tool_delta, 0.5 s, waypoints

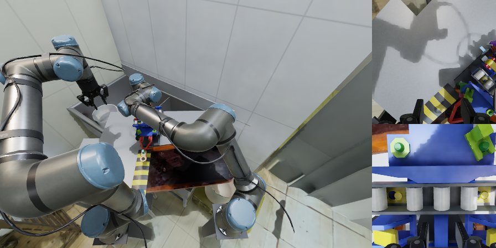R -254 767 689, 0 100 0, -100 0 -4, 36. L -439 542 566, 0 100 0, 66 0 75, 48. Camera 951, 2 77 63, 100 -2 0

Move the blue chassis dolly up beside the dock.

R501500542500500500499 L500500500500500500501
